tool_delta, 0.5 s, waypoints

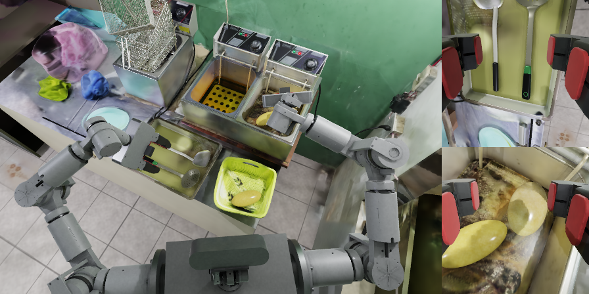R 275 950 763, 17 76 63, 98 -17 -5, 106. L -296 1048 508, 18 96 23, -44 29 -85, 106. Camera 1239, -1 88 47, 100 2 0

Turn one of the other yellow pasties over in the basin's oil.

R480512523512491457500 L500500500500500500501
